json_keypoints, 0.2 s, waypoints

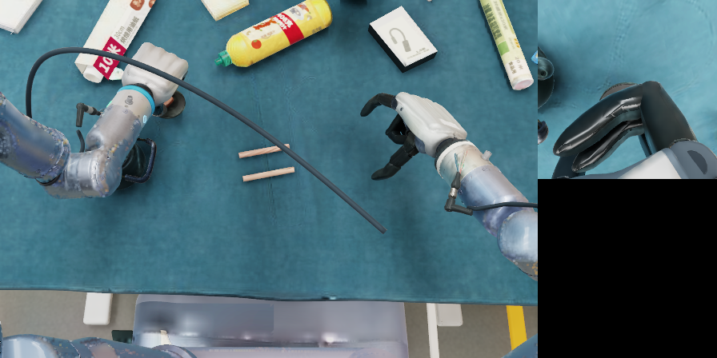R 380 -137 122, -12 81 -57, 99 14 0, 96, tips -29 75 128, -37 159 129, -35 80 77, -48 80 63, -63 76 56. L 484 204 50, -2 -7 -100, 93 -37 1, 21, tips 11 100 102, 33 121 130, 34 76 83, 44 79 65, 61 78 58. Camera -4 1 854, 40 2 -92, 6 -100 0
{"right": {"points": [393.9, -234.0, 190.5, 322.4, -144.9, 121.7, 437.5, -128.4, 121.7], "thumb": [-29.2, 74.7, 128.3], "index": [-37.5, 158.5, 129.4], "middle": [-35.2, 79.9, 77.0], "ring": [-47.7, 80.2, 63.1], "little": [-63.3, 76.4, 56.2]}, "left": {"points": [486.8, 213.2, 169.7, 503.0, 196.6, 50.2, 465.2, 211.8, 49.9], "thumb": [11.0, 100.1, 102.3], "index": [32.6, 121.1, 130.1], "middle": [34.3, 76.3, 82.9], "ring": [44.0, 79.4, 65.4], "little": [60.8, 77.6, 58.3]}}

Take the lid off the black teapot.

{"right": {"points": [393.7, -233.8, 190.4, 319.4, -145.2, 121.7, 439.8, -127.9, 121.5], "thumb": [-29.2, 75.1, 128.1], "index": [-37.6, 158.0, 129.6]}, "left": {"points": [484.9, 212.9, 149.0, 490.2, 200.5, 29.3, 471.6, 208.0, 29.4], "thumb": [11.0, 100.1, 102.4], "index": [32.6, 121.0, 130.1]}}
